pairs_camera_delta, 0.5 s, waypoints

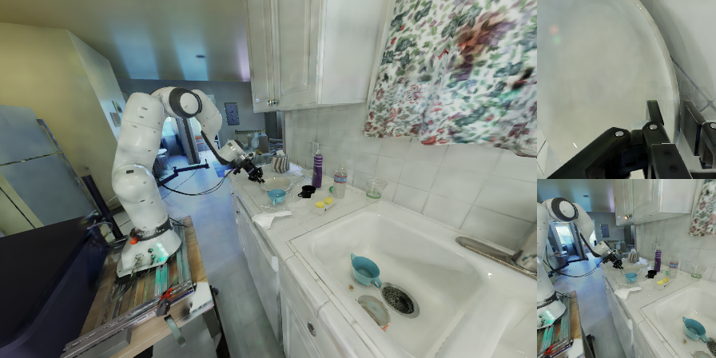R -44 20 1022, 65 76 -1, -63 55 55, 21. Camera 656, -6 -92 -39

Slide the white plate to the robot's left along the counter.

position x=+4 y=+4 z=+9 rotation rx=+1.8 ry=+0.0 rz=+0.0 grip=-21
